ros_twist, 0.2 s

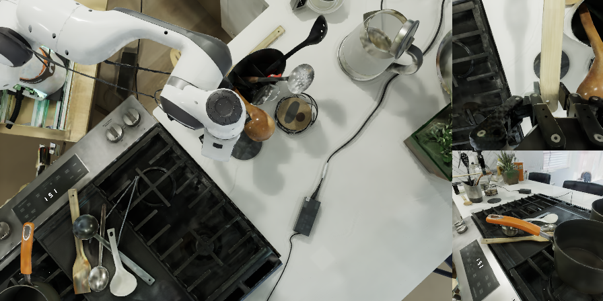R 643 -169 218, 0 -2 -100, 80 61 -1, 26. Camera 667 -320 1433, -1 9 -100, 99 13 0

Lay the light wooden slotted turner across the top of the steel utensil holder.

twist: {linear: {x: -0.038, y: 0.061, z: -0.022}, angular: {x: 0.09, y: 0.10, z: -0.70}}
gripper: {position: 0.000}
